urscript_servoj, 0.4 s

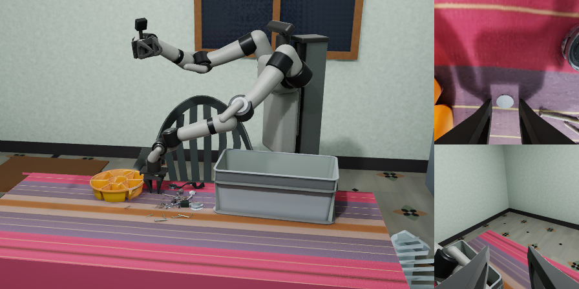R joints -60 16 -14 -75 47 34 -84, 529 43 560, -25 97 3, 96 25 -10, 37. L joints -43 3 -40 -45 -51 -4 -72, 565 75 12, 1 -1 -100, -89 46 -1, 26. Camera 922 1757 829, -33 -88 -34, -94 35 0
servoj([-1.0435, 0.2736, -0.2372, -1.3046, 0.8156, 0.6020, -1.4639]) # right
rq_move(150) # right
servoj([-0.7498, 0.0598, -0.6957, -0.7918, -0.8982, -0.0678, -1.2504]) # left
rq_move(181) # left

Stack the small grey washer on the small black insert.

rq_move(148) # right
servoj([-0.7500, 0.0786, -0.7199, -0.8186, -0.8764, -0.0512, -1.2583]) # left
rq_move(205) # left
